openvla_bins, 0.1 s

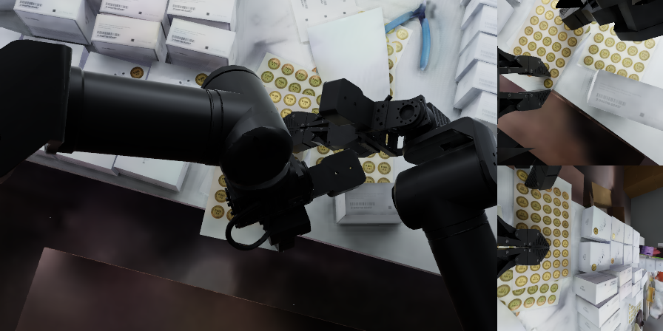R 51 -52 912, -70 4 72, 19 -95 24, 0. L 42 93 883, 0 24 97, 33 91 -23, 27. Camera 895, 0 -25 -97

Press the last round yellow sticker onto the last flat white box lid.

128 128 128 128 128 128 0 128 128 127 128 128 128 34
